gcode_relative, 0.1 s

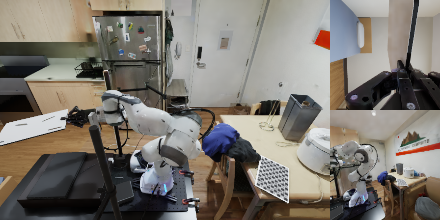R 56 523 504, -21 98 -2, 2 2 100, 7. Camera -669 11 1017, 84 -3 -54, -3 -100 0

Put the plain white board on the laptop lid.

G91 G1 X-0.7 Y1.4 Z-8.9 A-0.2 B0.0 C0.1 S0.1
